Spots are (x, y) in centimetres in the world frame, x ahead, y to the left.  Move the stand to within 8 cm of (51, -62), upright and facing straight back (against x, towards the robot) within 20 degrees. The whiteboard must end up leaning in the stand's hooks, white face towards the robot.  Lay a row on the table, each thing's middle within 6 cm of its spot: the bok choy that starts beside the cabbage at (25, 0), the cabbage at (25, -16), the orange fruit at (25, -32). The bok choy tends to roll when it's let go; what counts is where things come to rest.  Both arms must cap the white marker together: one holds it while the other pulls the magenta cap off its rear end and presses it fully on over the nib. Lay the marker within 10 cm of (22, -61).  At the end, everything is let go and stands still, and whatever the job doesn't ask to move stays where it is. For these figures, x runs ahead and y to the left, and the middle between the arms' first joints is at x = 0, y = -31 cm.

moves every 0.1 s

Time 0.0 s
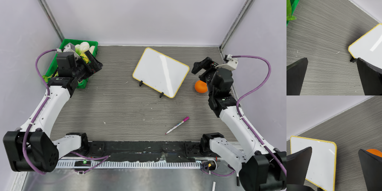C561 R576651376513514598589542482090 L439658380511548587584449517089

R487507500497501499460
R474513499494503499460
R453524499489505498461
R444530498486509497488
R443527499485514497493
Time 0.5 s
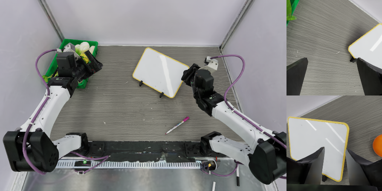C561 R557663374509529595592535481040 L439658380511548587584449517089

R446520501487518497500
R448517502489520498500
R449520501489521498500
R449525499488520497500
R448527497487519496500
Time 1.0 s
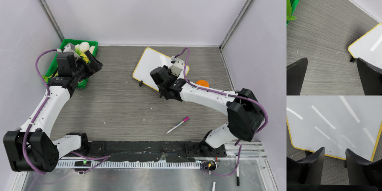C561 R528675375521547586590525464040 L439658380511548587584449517089

R448528495486518495500
R449528493485517494500
R452528492485516493500
R455527490485515492500
R470520489487512492500
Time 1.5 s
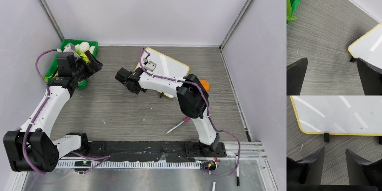C561 R502687377533560573585516449040 L439658380511548587584449517089

R484514487489510493500
R503504486492507493500
R510495489495505495500
R512492493497503496500
R509493496499502497500
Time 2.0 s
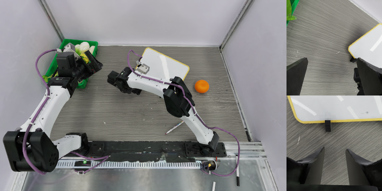C561 R496693374540565565582507443040 L439658380511548587584449517089

R507492498500502497500
R506492498
R505492499
R504495500
R503499500
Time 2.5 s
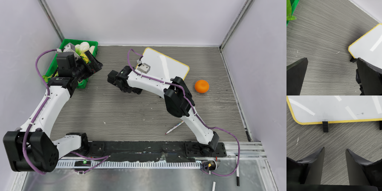C561 R497691373541565564581506441040 L439658380511548587584449517089

R502500501
hold
R500500502
R499500502
R500500502
R500500502
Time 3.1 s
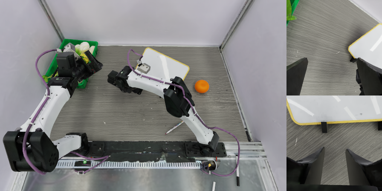C561 R498691373542564564581505441040 L439658380511548587584449517089

hold
hold
hold
hold
R498511511
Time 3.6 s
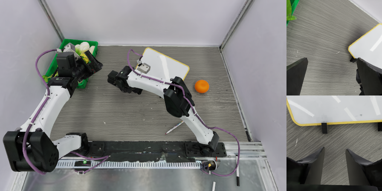C561 R498690373543564564581505441040 L439658380511548587584449517089

R496521521
R496525525
R499526528
R501520527
R499513524
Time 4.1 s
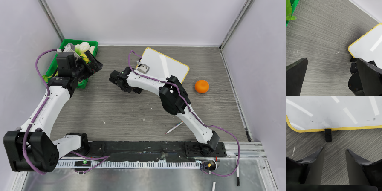C561 R498700380544564564580504441040 L439658380511548587584449517089

R497510521
R497506515
R499506512
R501505511
R502506511
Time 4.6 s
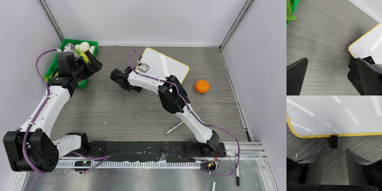C561 R497703384543563564581505441040 L439658380511548587584449517089

R504508510
R505510509
R506512508
R507513506
R507512504
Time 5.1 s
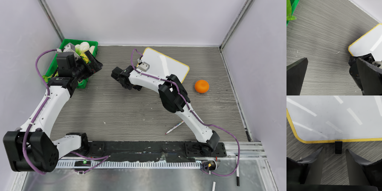C561 R497704388541563566581508441040 L439658380511548587584449517089

R507510502
R506509500497500499500
R506509499497500498500
R506509499497500498500
R506509499497500498500
R506508499
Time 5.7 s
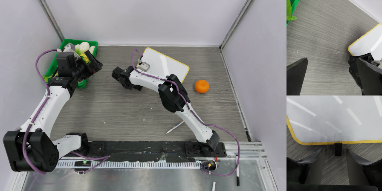C561 R498705388542563565581507441040 L439658380511548587584449517089

R505506499
R502504499
R499502499
R497500499
R497500499
R498500499
R498500499
R498500499
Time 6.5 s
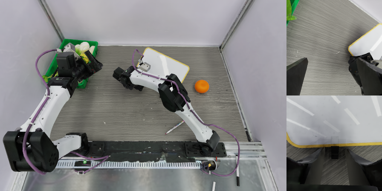C561 R500706388543564564581505441040 L439658380511548587584449517089

R498500499
hold
hold
hold
R500499500501500501460
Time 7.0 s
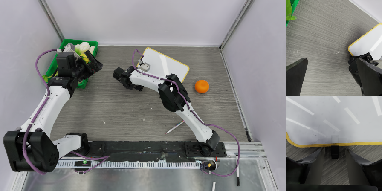C561 R499706388543564564581505441040 L439658380511548587584449517089

R501499501501500501460
R501499501500500500473
R502498500500500500487
R502498500500500500487
R502498500500500500487
R502498500
R502498500
R502498500
R502498499
R502498500
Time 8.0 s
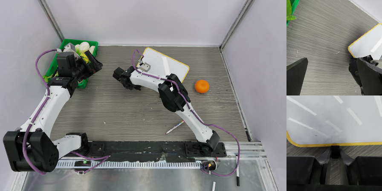C561 R499707388542564564581506441013 L439658380511548587584449517089

R502498500
R501498500
R501498499
R501498499
R501498500
R501498500
R500498500
R500498500
R501495501
R501492502
R502487506500498500490
R504481510
R510479524500494500490
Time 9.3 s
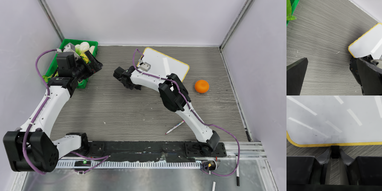C561 R500706389542565564582504442013 L439658380511548587584449517089

R515478538501491501490
R522478548502488502490
R525479553504486502490
R526479550506484503490
R525479546507482503490
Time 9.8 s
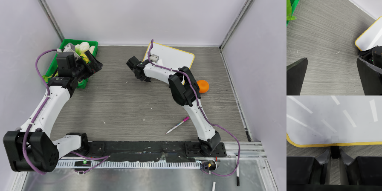C561 R514706401535568564587501452013 L439658380511548587584449517089

R527479538507481503490
R529479534507481503490
R532478528508481503490
R535478523508482503490
R536478517509483503490
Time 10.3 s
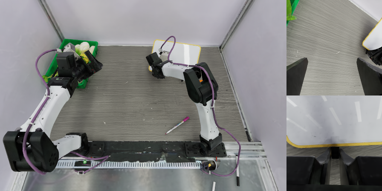C561 R531706406521570568595501469013 L439658380511548587584449517089

R536477513509484504490
R536477509510485504490
R535476507510485504490
R535476505511486503490
R534477503511487503490
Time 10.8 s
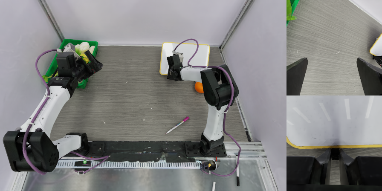C561 R551706401509572569599503484013 L439658380511548587584449517089

R528478503511489503490
R523479505511490503490
R515483509511492503490
R509488512512493503490
R502491515511495502490
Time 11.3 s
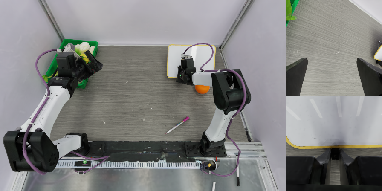C561 R561706397501571570600506493013 L439658380511548587584449517089

R499494516511497501490
R498494515509498500490
R498493515508499501490
R498494514507499501490
R498494513507499501490
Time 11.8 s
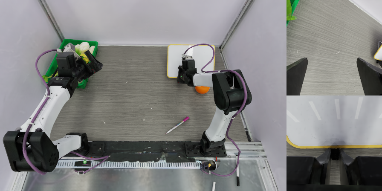C561 R561706397499569572600506495013 L439658380511548587584449517089

R498494513507500501490
R498494513507500501490
R498494513506500501490
R498494512506500501490
R498494512506500501490
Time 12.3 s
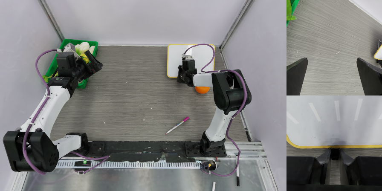C561 R561706398499568573600507495013 L439658380511548587584449517089

R498494510505500500490
R498494507504500500490
R499494505
R499495504
R499495503
R499495503
R499495503
R499495503
R499495503
R499495503
R500496503
R500495503
R501496503
R500496503
R501496503501501500532
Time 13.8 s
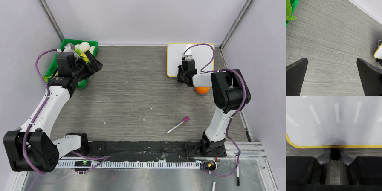C561 R561706400499566575600507496014 L439658380511548587584449517089

R500496503501501500532
R500493499501501500529
R498497491497499501500
R498492481495499502500
R498487473495499502500
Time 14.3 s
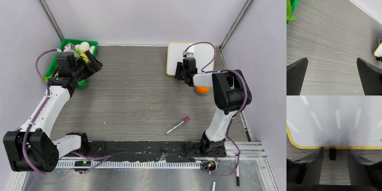C561 R562700403501559580600506494044 L439658380511548587584449517089

R498487461493497501500
R497494448490494500500
R494512434485481495500
R492524427482469491500
R488532424480458488500
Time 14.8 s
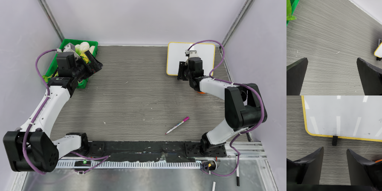C561 R561688394495554584600503504044 L439658380511548587584449517089

R483534423479452487500
R483534422480449487500
R483535419480448487500
R482535415479447487500
R482535414479447487500
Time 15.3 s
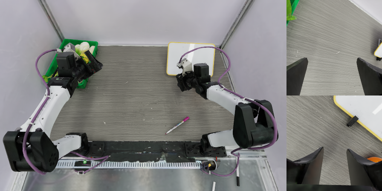C561 R557688376464563569580483557044 L439658380511548587584449517089

R482534411478446488500
R483535408477447488500
R484534405476447488500
R484530404476447488500
R483525404476447489500
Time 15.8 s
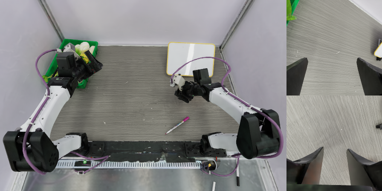C561 R554692357450578538532476592044 L439658380511548587584449517089

R484519406477447489500
R486513408478448490500
R488509410478450490500
R491508410478452490500
R495507411477454489500
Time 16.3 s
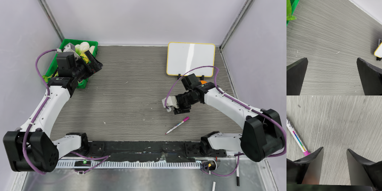C561 R546694338453588502469482593044 L439658380511548587584449517089

R501506421478464490500
R507504433479473490500
R512504448481485491500
R514503458482493493500
R514503463482498494500
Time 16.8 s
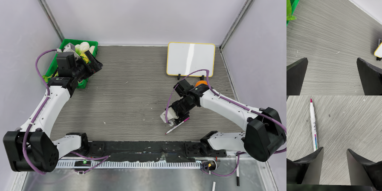C561 R543695328460591487442487580044 L439658380511548587584449517089

R514503465482500494500
R513503466483500494500
R513503466483501494500
R513503468483501495500
R511502470485501495500
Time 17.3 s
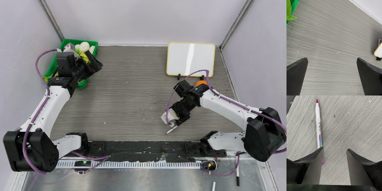C561 R545695325462591483441491581044 L439658380511548587584449517089

R509502474486501496500
R508501479489501497500
R507501484492501497500
R505500489495501498500
R503500494497500498500
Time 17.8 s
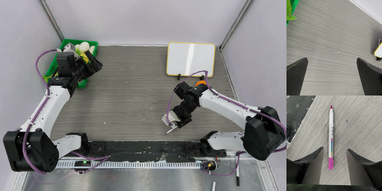C561 R546695320464590474442501581044 L439658380511548587584449517089

R502500498
hold
hold
R499500502
R499500502
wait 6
R501509500506501494500
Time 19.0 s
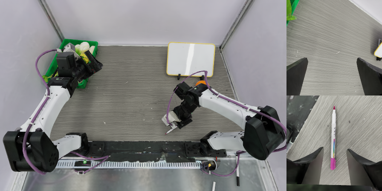C561 R546695319465590472442502581044 L439658380511548587584449517089

R502517499511501487500
R504525498515501480500
R511529498517503477500
R514524502514506481500
R515522506513507484500
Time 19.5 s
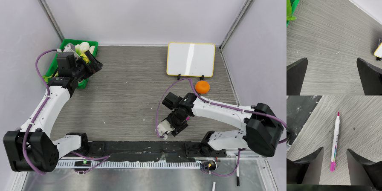C561 R544701316482597482437503578044 L439658380511548587584449517089

R514520507511507486500
R514520505511506487500
R513518502508504489500
R512516503508504491500
R512515504507503492500
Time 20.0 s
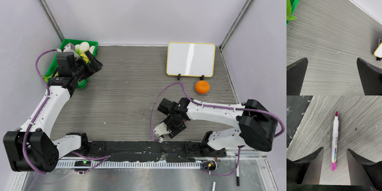C561 R545705317493599492441502581044 L439658380511548587584449517089

R512515503506502492500
R512516501506502491500
R512513501505502493500
R512510501504502494500
R512507502503502496500
